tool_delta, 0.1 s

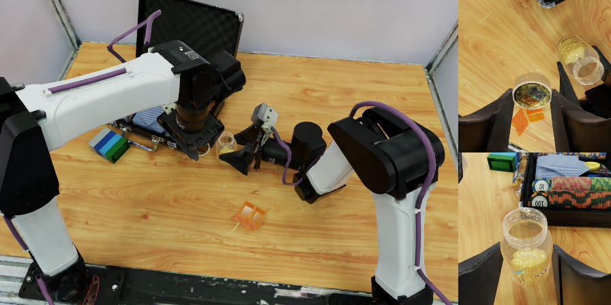R 2 653 444, -94 3 35, 35 1 94, 50. L -58 579 393, -15 95 29, 71 -10 69, 39. Camera 719, 0 84 55, 100 0 0

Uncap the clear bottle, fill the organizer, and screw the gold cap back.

R515489483507492479457 L502498488475508524461
